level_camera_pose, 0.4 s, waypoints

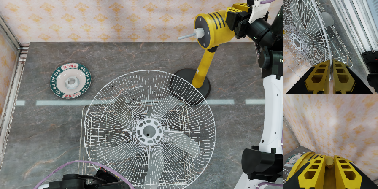R 270 571 563, -48 16 86, 88 0 48, 17. L -84 801 111, 23 91 36, -50 42 -76, 4. Camera 1029, 1 90 44, 100 -1 0
R567643391452516586588500548017 L479700278523591536450542424004

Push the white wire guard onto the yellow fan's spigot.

R567644391452518586588501548000 L479699278525590536452544424000
